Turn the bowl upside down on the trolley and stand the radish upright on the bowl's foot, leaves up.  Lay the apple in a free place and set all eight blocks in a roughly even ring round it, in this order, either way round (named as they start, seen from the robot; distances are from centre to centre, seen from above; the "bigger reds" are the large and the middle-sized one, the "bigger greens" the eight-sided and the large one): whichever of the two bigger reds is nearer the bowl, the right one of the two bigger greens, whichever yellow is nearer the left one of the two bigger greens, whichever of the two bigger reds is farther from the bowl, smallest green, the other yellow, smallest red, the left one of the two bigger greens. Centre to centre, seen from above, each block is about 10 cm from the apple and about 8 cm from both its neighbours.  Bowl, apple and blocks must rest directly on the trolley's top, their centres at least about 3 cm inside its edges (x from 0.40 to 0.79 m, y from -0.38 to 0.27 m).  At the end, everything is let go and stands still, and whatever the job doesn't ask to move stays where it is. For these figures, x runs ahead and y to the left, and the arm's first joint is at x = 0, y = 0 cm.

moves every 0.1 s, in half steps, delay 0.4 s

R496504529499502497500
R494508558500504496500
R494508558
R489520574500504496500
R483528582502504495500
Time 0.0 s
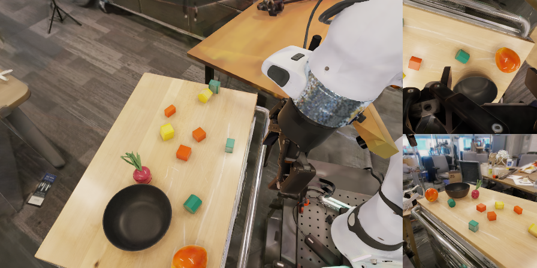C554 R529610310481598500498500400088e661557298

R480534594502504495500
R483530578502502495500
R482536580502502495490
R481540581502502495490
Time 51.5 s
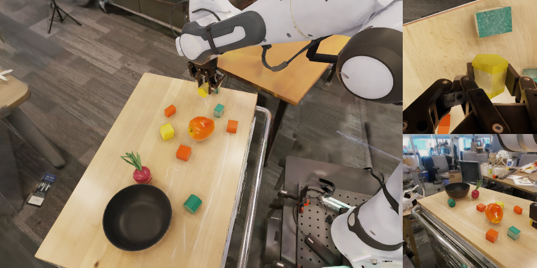C554 R503671420500600499583499444041e572559335

R475478452502518501490
R474476449502518501490
R472490439502518501490
R476508441500518500490
R479520445500518500490
R482522457502516501490
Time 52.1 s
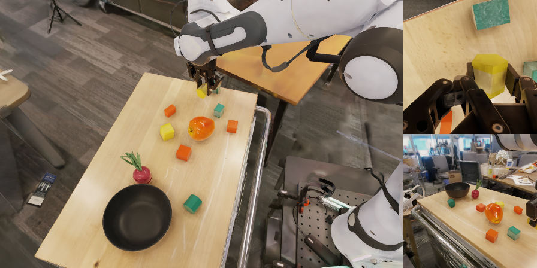C554 R500670416500600500579500439041e572558333

R487528475502512501490
R492528488504508502490
R496528498504506502490
R495526502
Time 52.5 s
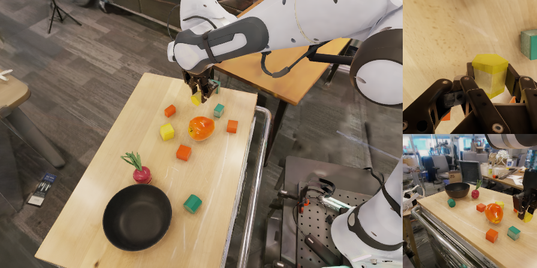C554 R497671407501600498574499432041e573557330

R494526504
R491528505
R489530504
R489530506
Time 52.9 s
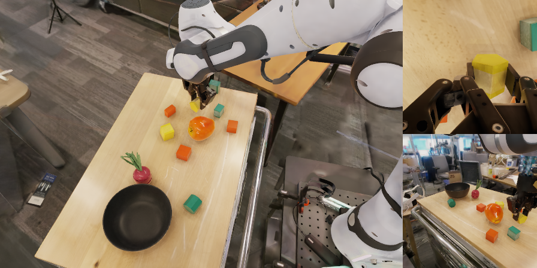C554 R497674405501600499571499430041e572557330

R488526508
R487520510
R487516510
R487514510
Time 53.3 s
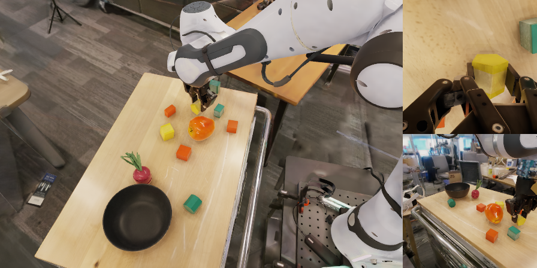C554 R497676404501600499571499430041e572557330

R487512510
R487512510
R488512508
R489508506
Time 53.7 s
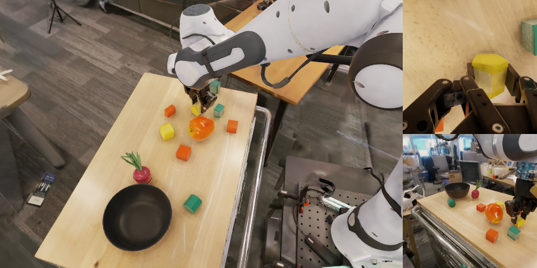C554 R497677404501600499571499430041e572557330

R491504505
R494500504
R496496505
R498498504
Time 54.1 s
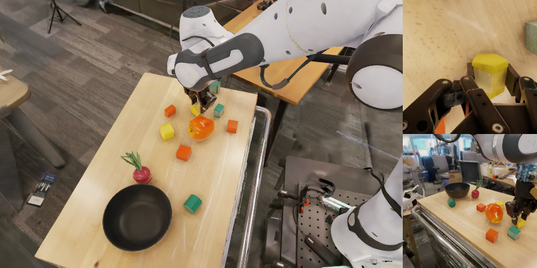C554 R497678405500600500571500430041e571558330

hold
hold
hold
R503500497
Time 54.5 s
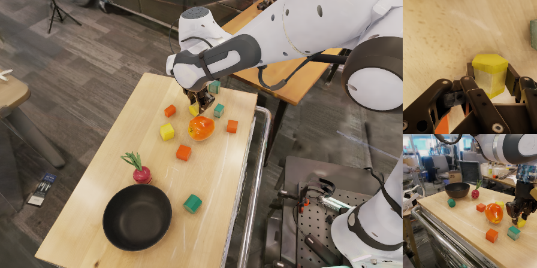C554 R495679405500600500570501429041e570558330

R503498497
R503498497
R503498497
R503498497
R503498497
R503498497498500499524
R501498498498500499524
R501468498500500500524
R498440499499500502516
R465422495499498502496
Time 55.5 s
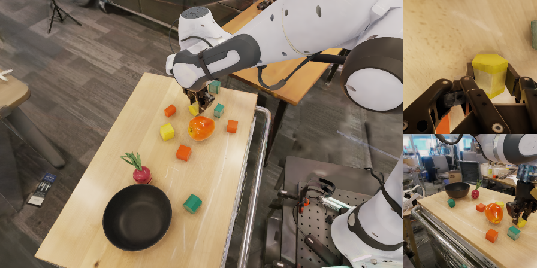C554 R495679405500600500570500429041e570558330

R434412490500498500491
R418434488500498500483
R418462488503500499492
R428492494503502497492
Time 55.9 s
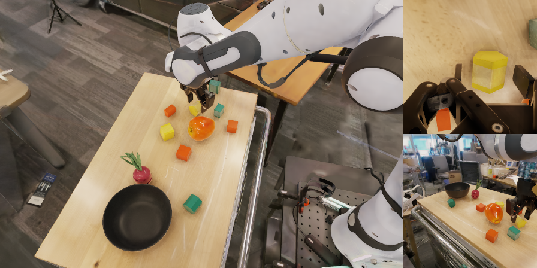C554 R494674405500600499570500429062e570558330

R440510502
R451514507502506496500
R461514509502506496500
R466512507501506498500
